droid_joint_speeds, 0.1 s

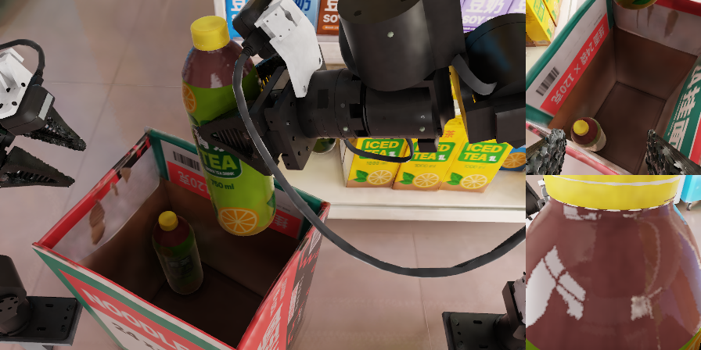R joints 89 101 135 -58 16 11, 50 33 603, 29 88 -38, 94 -34 -8, 68. L joints -52 57 94 -83 27 29, 61 224 501, 3 -76 -65, -100 1 -6, 51. Camera -267 -15 925, 60 2 -80, 4 -100 0

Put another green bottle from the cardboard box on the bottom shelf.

[-0.11, -0.25, -0.18, 0.02, 0.07, -0.15, 0.71, -0.19, 0.07, -0.01, 0.03, -0.26, -0.05, 0.45]
